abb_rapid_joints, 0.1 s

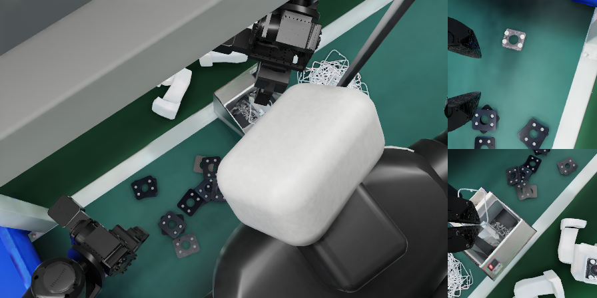R joints -82 -54 86 -120 -150 65 -65, 297 -138 207, 1 13 -99, 67 -74 -8, 1. L joints -75 86 -114 -140 140 9 65, 202 264 87, -1 -1 -100, 27 -96 0, 51. Camera 73 110 1128, 19 -13 -97, -57 -82 0
T_ROB_R: MoveAbsJ [-82.3,-54.0,86.2,-119.6,-150.2,65.2,-64.7], vmax, fine, tool0;
T_ROB_R: g_MoveTo 0.9;
T_ROB_L: MoveAbsJ [-75.5,85.6,-114.0,-139.5,140.0,9.1,64.6], vmax, fine, tool0;
T_ROB_L: g_MoveTo 51.2;

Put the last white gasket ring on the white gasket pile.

T_ROB_R: MoveAbsJ [-82.5,-56.9,85.4,-118.5,-149.5,68.8,-62.8], vmax, fine, tool0;
T_ROB_R: g_MoveTo 0.0;
T_ROB_L: g_MoveTo 51.3;
